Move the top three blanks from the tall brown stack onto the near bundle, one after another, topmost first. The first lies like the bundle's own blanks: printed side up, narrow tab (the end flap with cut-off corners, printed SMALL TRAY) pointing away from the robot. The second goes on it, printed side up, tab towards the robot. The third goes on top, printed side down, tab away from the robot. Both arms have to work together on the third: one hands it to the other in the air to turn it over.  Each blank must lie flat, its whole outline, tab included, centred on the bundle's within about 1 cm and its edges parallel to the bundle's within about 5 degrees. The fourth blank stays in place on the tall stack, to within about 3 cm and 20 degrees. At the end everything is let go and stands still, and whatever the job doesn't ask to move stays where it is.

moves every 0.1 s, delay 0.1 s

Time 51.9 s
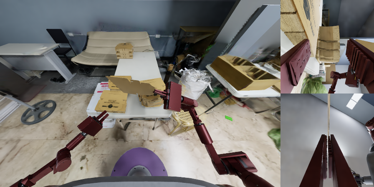C551 R519578314409459499485537409001e616645236 L436639311559500580500400499044e341615177 E500551

R519490508489490504500e516491515
R515493507492493503500e512493511
R509495505495496502500e507496506
R503498502e503498502
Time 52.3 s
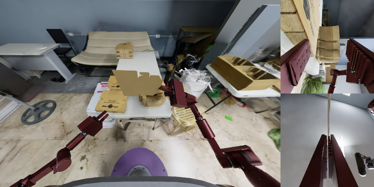C551 R526575317412453494495522403001e622642242 L436639311559500580500400499044e341615177 E500551

hold
hold
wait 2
L501497503502500501500e502503502
L504490509506500502500e501506509
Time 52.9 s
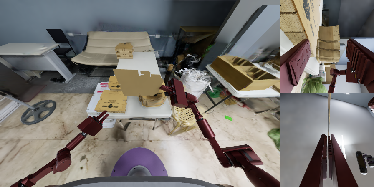C551 R526574317412453493496521402001e622641243 L436639311559499580500400499044e341616178 E500551

L508481517512501503500e500510520
L511470523518502504500e499514532
L515459527524503506500e499515541
L519451528529504507500e499514550
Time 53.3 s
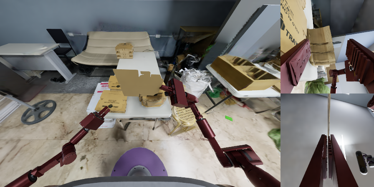C551 R526574317412453493496521402001e622641243 L440630318561486578505402479044e341620187 E500551

L522445525532505508500e499511557
L525440520535506509500e498507562
L527439514537507509500e499501566
L528441507539508510500e499495568
